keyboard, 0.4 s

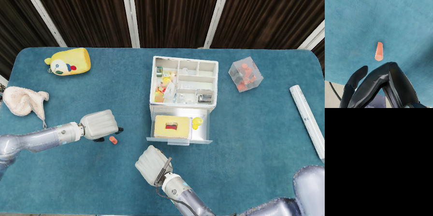R -24 742 70, -13 96 -25, -76 7 65, 31, tips -25 97 110, -43 125 132, -38 81 81, -50 80 67, -57 81 48. L -185 772 188, 14 94 -31, 90 1 45, 41, tips 16 91 121, 35 126 142, 32 78 86, 43 79 71, 57 78 60. Camera 863, 0 93 36, 100 0 0

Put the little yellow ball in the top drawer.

R> d61 r78 w45 k4 e9 l3 x31 L> x4
